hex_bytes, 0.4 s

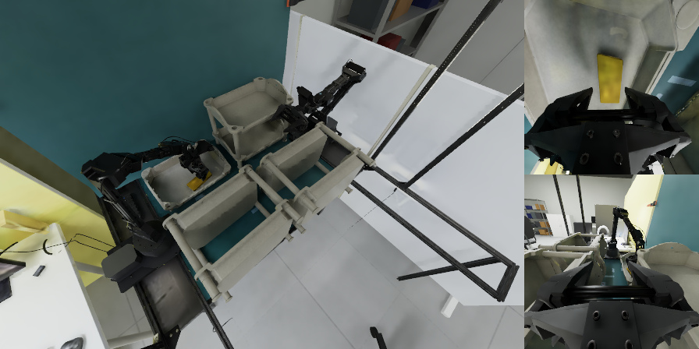R 72 563 633, -76 -5 -65, -65 -5 76, 74. L -325 821 551, 0 100 -1, 81 0 -59, 73. Camera 867, 0 83 56, 100 0 0

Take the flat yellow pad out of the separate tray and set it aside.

80080080080080080000081180989180080080001C
